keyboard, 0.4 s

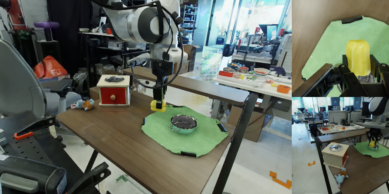R 62 277 562, 1 100 -3, 26 3 96, 40. Camera 379, 1 41 91, 100 -3 0

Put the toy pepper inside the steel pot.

> d45 f5 s14 q2 x40
